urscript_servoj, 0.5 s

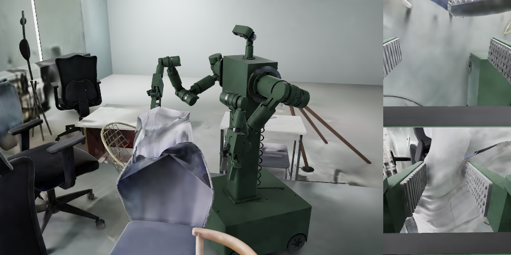R joints 162 -110 62 71 44 -83 -93, 554 54 963, 33 76 -56, -32 -47 -82, 41. L joints -111 -115 96 -139 45 145 27, 321 432 738, 19 1 -98, 0 -100 -1, 85. Camera 941 1677 1475, -32 -88 -34, -94 34 0
servoj([2.8207, -1.9161, 1.0739, 1.2461, 0.7624, -1.4545, -1.6284]) # right
rq_move(131) # right
servoj([-1.9391, -2.0082, 1.6835, -2.4289, 0.7780, 2.5277, 0.4774]) # left
rq_move(0) # left

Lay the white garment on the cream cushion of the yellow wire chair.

servoj([2.8142, -1.9394, 1.1769, 1.4914, 0.6391, -1.4557, -1.5322]) # right
rq_move(255) # right
